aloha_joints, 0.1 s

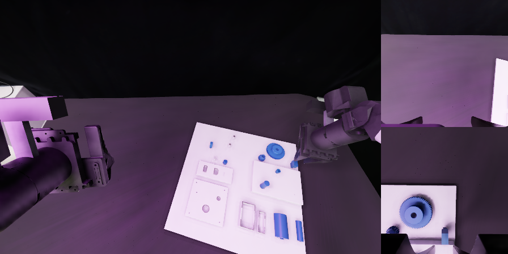R joints -9 111 86 -51 2 9, 376 -309 67, 23 -7 -97, -31 -95 0, 27. L joints -1 71 72 -42 -1 -1, 334 246 232, 75 0 -67, 0 -100 0, 74. Camera 208 49 547, 54 -3 -84, -5 -100 0
[-0.020, 1.246, 1.249, -0.730, -0.018, -0.010, 1.00, -0.152, 1.940, 1.509, -0.895, 0.037, 0.153, 0.36]

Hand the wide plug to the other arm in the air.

[-0.020, 1.246, 1.249, -0.730, -0.018, -0.010, 1.00, -0.154, 1.953, 1.491, -0.865, 0.038, 0.158, 0.36]
